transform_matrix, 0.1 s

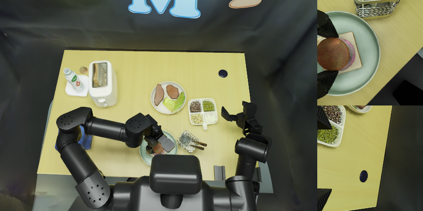R 481 -329 132, 78 24 -58, 29 -96 1, 108. L 251 58 79, -9 -10 -99, -70 71 -1, 66. Camera 14 31 1256, 37 2 -93, 3 -100 -1
right matrix: 0.550 0.295 0.782 0.481 0.174 -0.956 0.238 -0.329 0.817 0.005 -0.577 0.132; gripper: 0.108
left matrix: -0.704 -0.704 -0.093 0.251 -0.697 0.710 -0.099 0.058 0.136 -0.005 -0.991 0.079; gripper: 0.066

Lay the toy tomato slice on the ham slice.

left matrix: -0.702 -0.705 -0.101 0.249 -0.698 0.710 -0.094 0.059 0.138 0.004 -0.990 0.073; gripper: 0.056
